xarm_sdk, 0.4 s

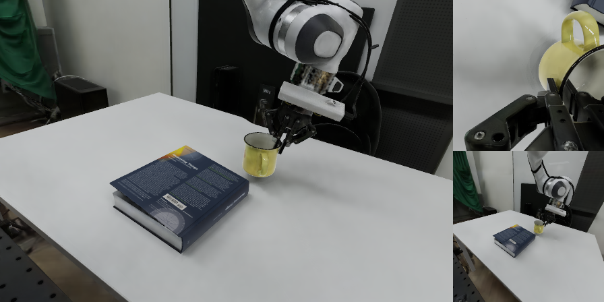R 691 -90 102, -10 22 -97, -37 90 24, 9. Camera 75 -318 429, 75 46 -48, 56 -83 7
arm.set_servo_cartesian([691.2, -90.5, 101.7, 166.1, -0.2, -157.3])
arm.set_gripper_position(88)

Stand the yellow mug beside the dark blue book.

arm.set_servo_cartesian([680.0, -137.9, 101.7, 165.8, -0.3, -144.8])
arm.set_gripper_position(0)
